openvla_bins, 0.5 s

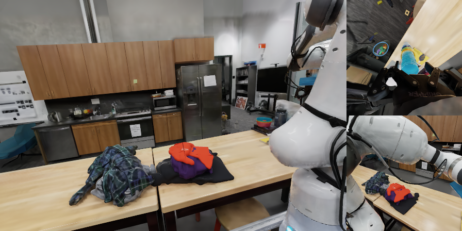R 747 -53 743, 23 90 38, -70 -12 71, 88. Camera 566, -9 -96 -26

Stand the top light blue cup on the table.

138 134 140 128 128 128 255
